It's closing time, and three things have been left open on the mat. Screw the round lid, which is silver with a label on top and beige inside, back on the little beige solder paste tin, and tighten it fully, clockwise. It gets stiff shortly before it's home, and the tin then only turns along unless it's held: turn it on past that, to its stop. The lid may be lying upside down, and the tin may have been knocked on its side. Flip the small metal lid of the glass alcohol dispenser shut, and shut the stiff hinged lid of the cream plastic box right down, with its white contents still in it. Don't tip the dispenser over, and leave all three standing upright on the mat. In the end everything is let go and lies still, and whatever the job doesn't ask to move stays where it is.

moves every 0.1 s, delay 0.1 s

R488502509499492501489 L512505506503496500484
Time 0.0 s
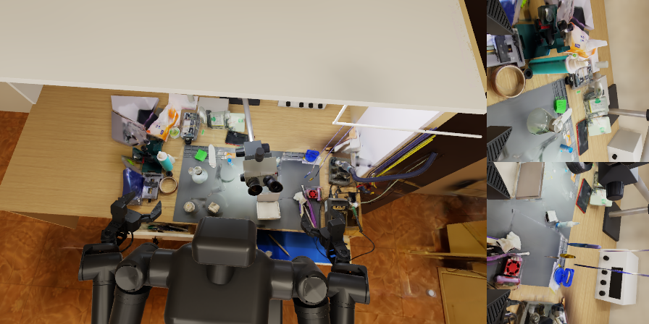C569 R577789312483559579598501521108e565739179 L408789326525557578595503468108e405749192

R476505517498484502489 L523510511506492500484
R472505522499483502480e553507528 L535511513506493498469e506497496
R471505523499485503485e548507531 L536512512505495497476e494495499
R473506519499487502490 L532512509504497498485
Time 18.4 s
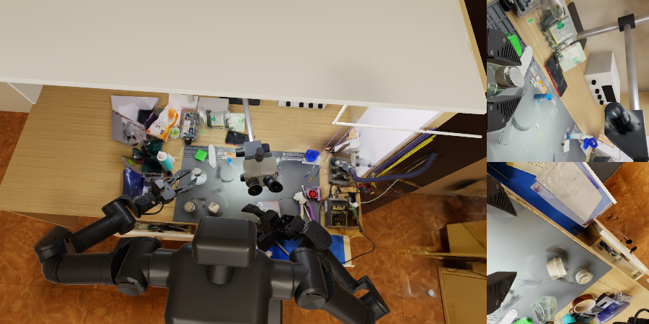C569 R506812308437573528461440570073e599756220 L447806352565541564565513425042e358733259

L502514474494511514506
L503514475495511514509
L503514475495511514506
L503512477494511514509
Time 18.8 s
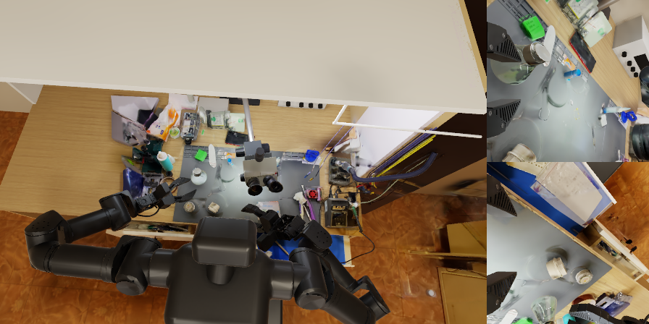C569 R506812308437573528461440570073e599756220 L446813341562560550549520415051e356720267

L504511479494511514506
L505507483495511513509
L505505485495511513507
L504504487496511513508e503498512
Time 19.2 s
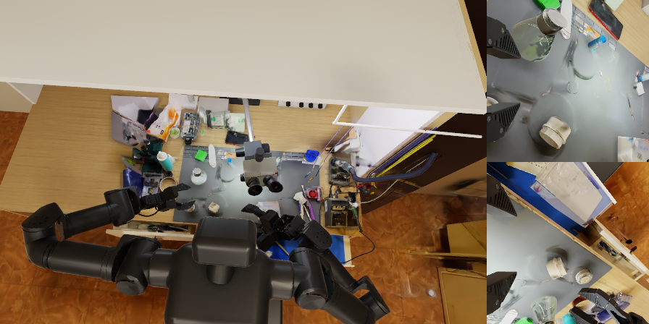C569 R506812308437573528461440570073e599756220 L444820333553578535531521407060e357715272

L504501489496510512505e509474539
L503503487494512514500e515462555
L503503486494513515500
L501501489495511514500
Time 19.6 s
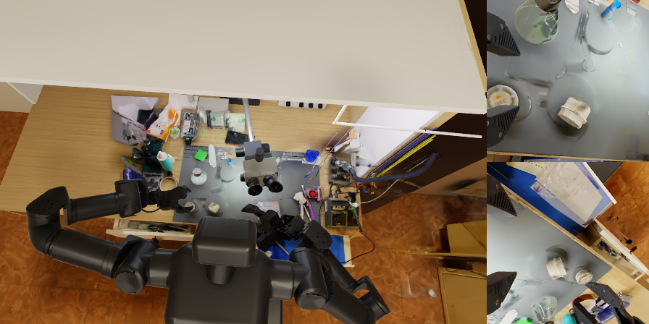C569 R506812308437573528461440570073e599756220 L443823328539589522513518403066e361708284

L501500490495511514500
L501500491495512514500
L502500492494512513500
L502500493494511514500
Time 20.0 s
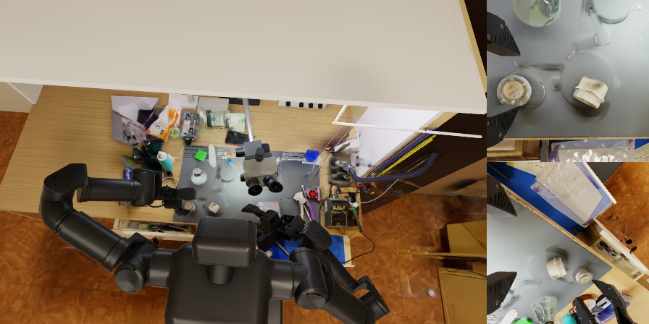C569 R506812308437573528461440570073e599756220 L441824324521597510495511401066e372699300

L501501496495511514500
L503501496495510511500
L501502495496507509500
L501504496498504504500
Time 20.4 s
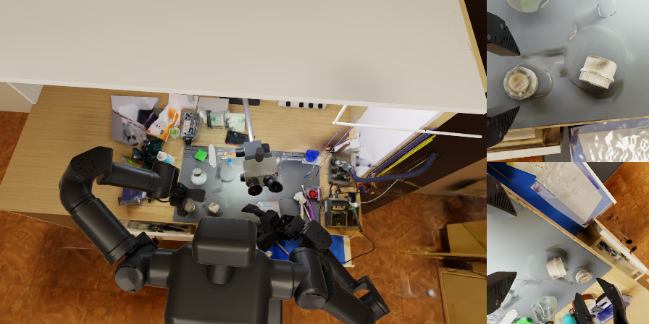C569 R506812308437573528461440570073e599756220 L440824322502600501481502402066e386695312

L503505496
L502504497
L502504497
L503505498
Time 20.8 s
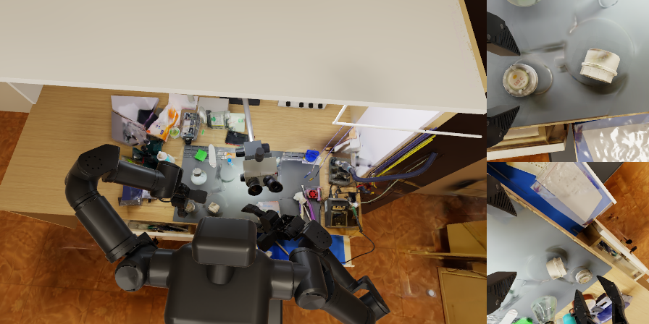C569 R506812308437573528461440570073e599756220 L440826322500600500479500402066e389695315

L503505498
L503503499
L503501499
L503500499
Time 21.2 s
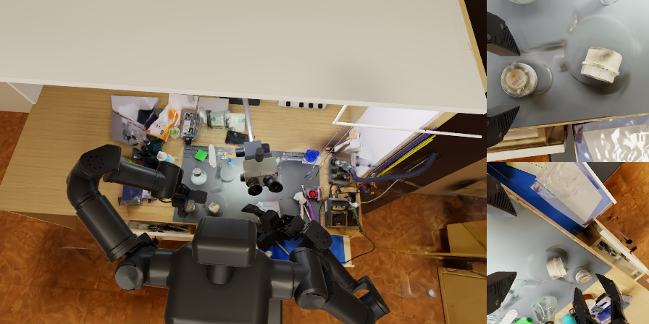C569 R506812308437573528461440570073e599756220 L439828321500600500479500402066e389696315

L503499499
L503499498
L502500499
L502500499
hold
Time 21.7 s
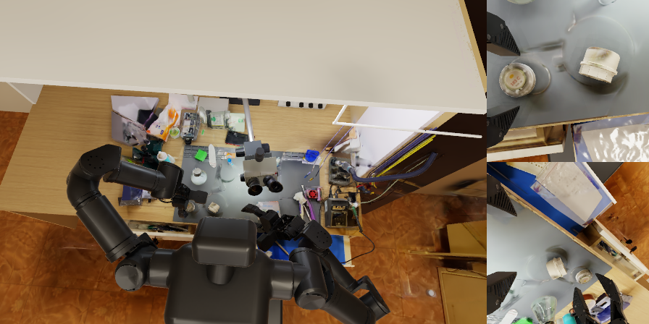C569 R506812308437573528461440570073e599756220 L440828321500600500478500402066e389696315

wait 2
L500503500
L500507500
L500509502
L500508502
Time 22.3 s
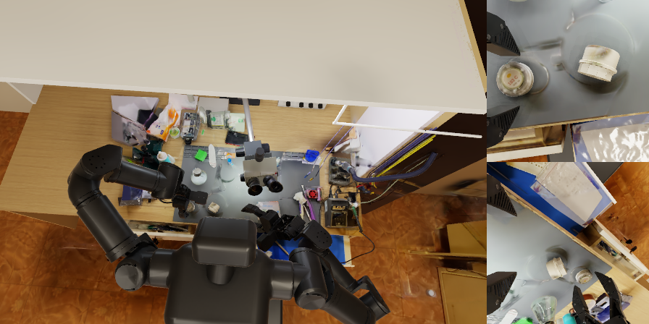C569 R506812308437573528461440570073e599756220 L440829321500600500478500402066e390697316

L500508502500500500496
L500508503
L499505502501500501468
L500502502501500501469
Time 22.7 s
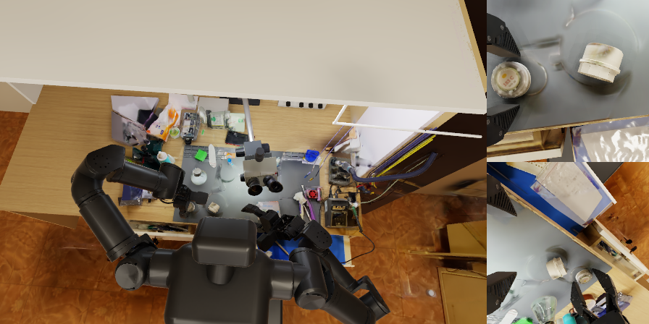C569 R506812308437573528461440570073e599756220 L440832321500600500478500402060e391700317

L500500500500500500477
L500500500500500500485
L499500500500500500485
L499500500500499500485
L501496500503496493490
L502491500507492487490
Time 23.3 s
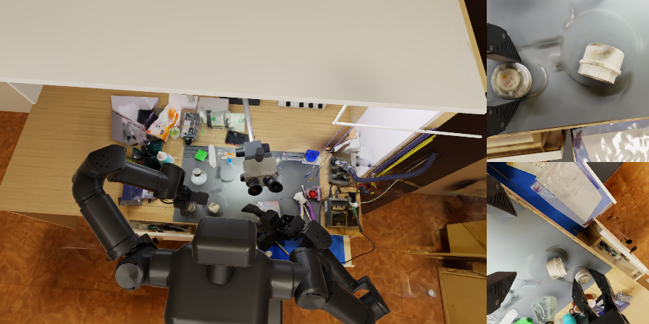C569 R506812308437573528461440570073e599756220 L441832322502600501479502402048e389700316

L500490497507490485490
L502489497507490485490
L502489497507490485490
L503489497507490485490
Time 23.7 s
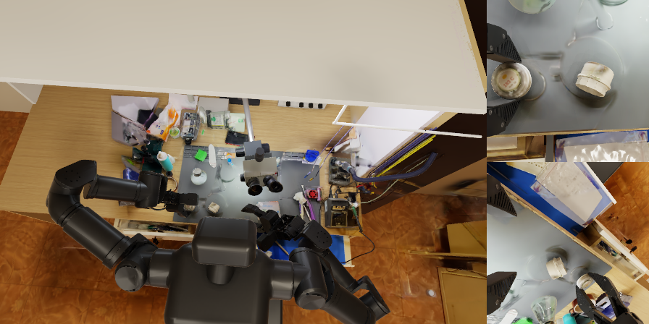C569 R506812308437573528461440570073e599756220 L441828322522597513494515401048e372702300

L502490496508490485490
L503489496508490485490e469528431
L505489494507490484490e481514448
L509487494507490484490
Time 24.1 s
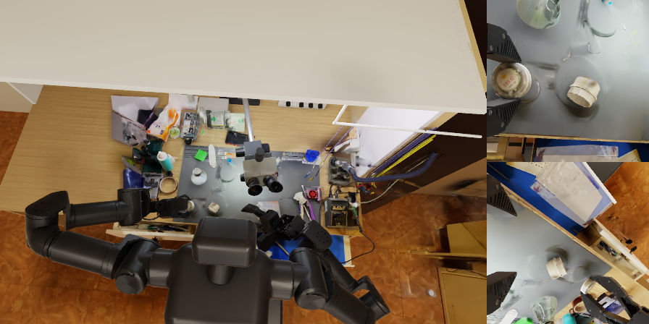C569 R506812308437573528461440570073e599756221 L443824321540587528511526404048e359709279

R489500505501499497500 L505488494508489485490
R478499509503498495500 L503491489507490486490
R468496512504498495500 L503494487506491486490
R467497513504498495500 L503496489506491486490
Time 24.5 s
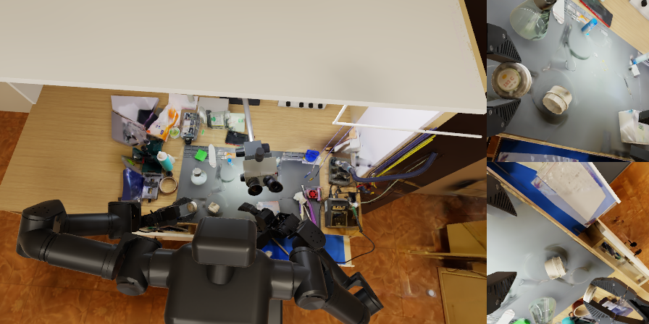C569 R501813310441576528457441568073e595761224 L447817319554572544532532411048e357707274

R466495514504497496500 L502498491506490486490
R468497513503497495500 L502499492506490486490
R472499512504498495500 L501500493507490486490
R474499510504498495500 L500500494507490486490
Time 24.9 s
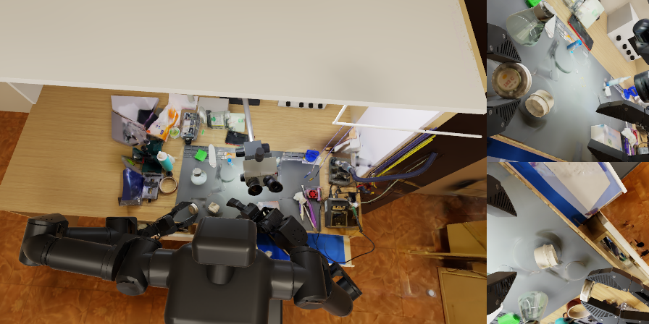C569 R490813316447579530449442563073e584772231 L449814316561553559550532419048e356715268

R479502508503497495500 L498503496495488483490
R481501507503497495500 L497504498484486480490
R486503506503498494500 L498502500478483475490
R486502505503498494500 L499502498474481471490
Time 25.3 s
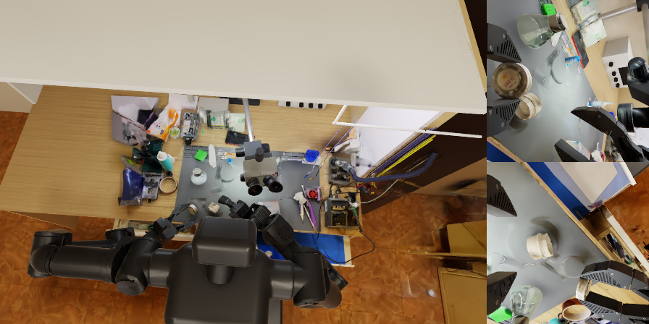C569 R482813319453582533442443559073e576777237 L449814316562544565571505429048e356725260

R489504504503497494500 L499502497473480470490
R490503503503497495500 L500502497473480471490
R493504502503498494500 L502500497473480470490
R493503502504498494500 L503498498473480469490
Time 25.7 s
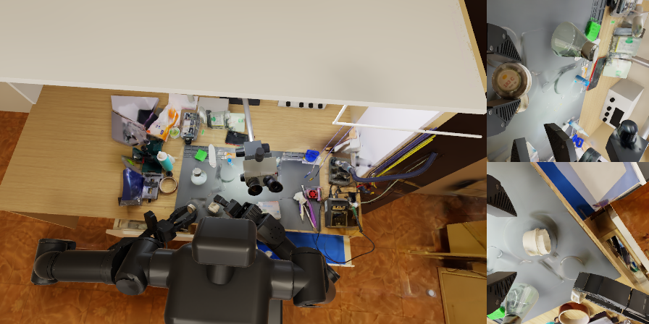C569 R479815321459584535436446555073e571779242 L448815316561545565578449463048e357730255

R493503502504497494500 L503498497474480469490
R494504501503497494500 L504497498474480469490
R494503502503497494500 L504498498473480470490
R494503501503497494500 L504496499474481470490
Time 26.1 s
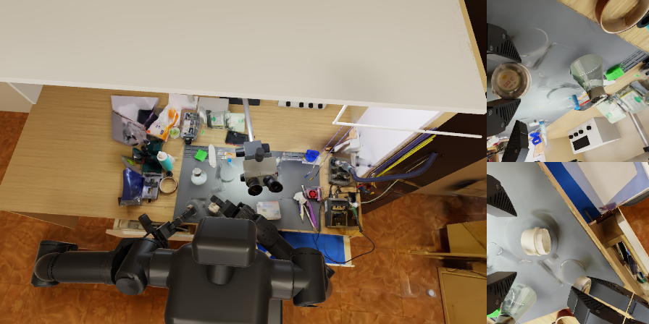C569 R477816322466586538429450550073e567780244 L448816315561545565550414513048e357730254

R494503502503498494500 L504494501478483473490
R494503501503498494500 L503495502482486477490
R496501500502498496500e498500510 L502496502491493488490
R498501500e502499507 L501496503499499497490
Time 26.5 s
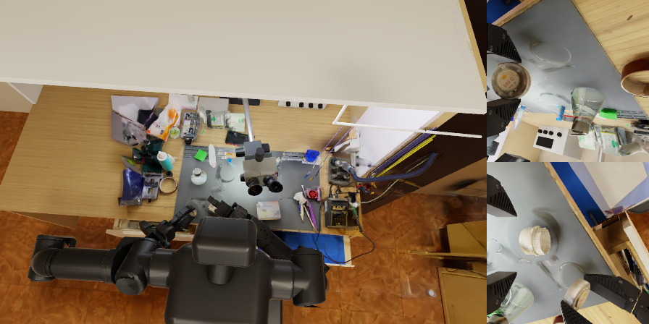C569 R475817323471587540424454546073e564781247 L449816315561545565512413549048e356727258

L501498501
hold
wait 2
R498509503499500499500
R497517505499501497500
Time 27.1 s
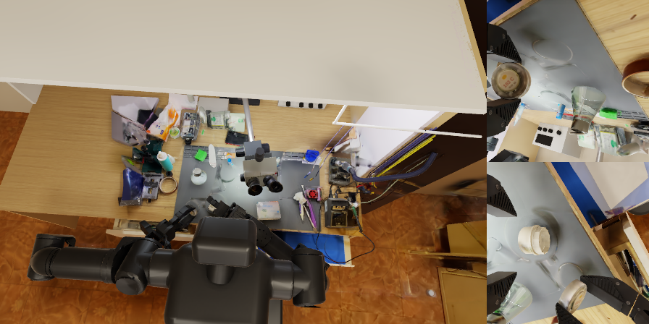C569 R475818323472587540423455545073e564781249 L449815315562544565510413549048e356726259

R496517506499501496495
R496513504499501497495
R497510505500501497493
R497509503500500497495e499499511
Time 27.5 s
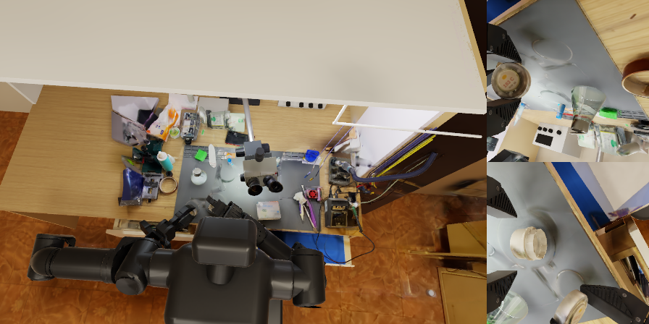C569 R474824325477589539422459547069e561782251 L449815315562544565510413549048e356726259

R497507503e502498512
R499507503
R499508503
R499508502
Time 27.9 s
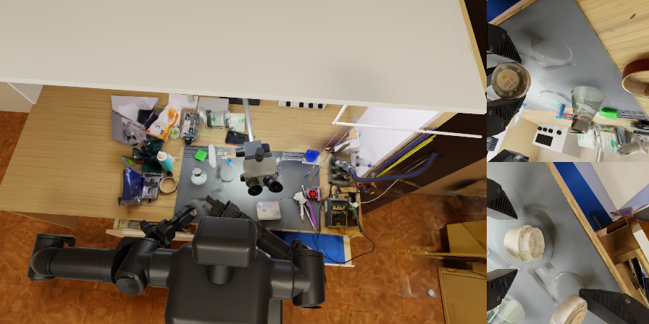C569 R473827326479589539421461547066e561782254 L449815315562544565510413549048e356727258

R499504502500500500462 L511497498
R499501501500500500462e504498507 L523494497
R500491501500502504469e509498504 L528492495
R503482502500503507486 L527492495
